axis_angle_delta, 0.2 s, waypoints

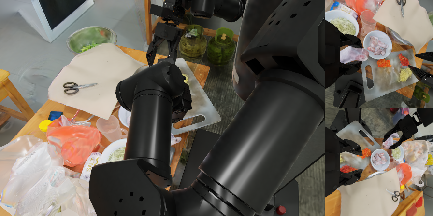R 350 -70 148, 12 53 -84, 98 -21 0, 54. L 269 123 92, 27 -25 -93, -86 -50 -11, 45. Camera 115 524 715, 21 -58 -78, -94 -34 0

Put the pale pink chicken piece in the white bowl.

right position: -0.5 -7.3 1.1; rotation: 0.45 -0.11 -0.89 4.0; gripper: 5.4
left position: -0.4 -6.2 -0.6; rotation: -0.07 0.62 -0.78 3.2; gripper: 3.5
